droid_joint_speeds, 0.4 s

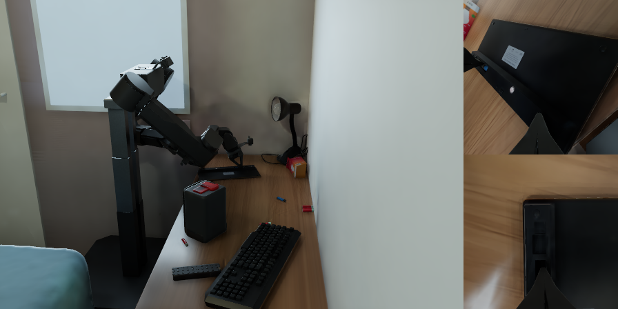R joints -48 -5 89 -82 -51 -72 62, 401 125 29, 39 10 -91, 26 -97 0, 0. L joints -31 -9 -27 124 -41 -12 -41, 225 78 32, 79 -13 -60, -53 -64 -56, 0. Camera 562 -1829 799, -10 93 -34, 99 10 0

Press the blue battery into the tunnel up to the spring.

[0.03, 0.02, 0.03, -0.09, 0.08, -0.07, 0.06, 1.00, 0.00, 0.00, 0.00, 0.00, 0.00, 0.00, 0.00, 1.00]
